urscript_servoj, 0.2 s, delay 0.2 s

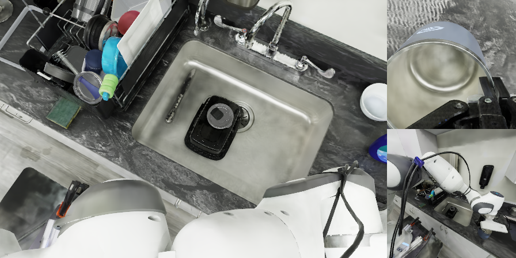R joints -42 37 -12 -96 8 131 -79, 407 -535 98, -3 1 -100, -34 94 2, 5. Camera 255 -222 943, 26 15 -95, 48 -88 0
servoj([-0.7303, 0.6487, -0.2136, -1.6784, 0.1441, 2.2827, -1.3726])
rq_move(240)

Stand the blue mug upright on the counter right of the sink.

servoj([-0.7425, 0.6646, -0.2050, -1.6549, 0.1617, 2.2942, -1.3956])
rq_move(254)
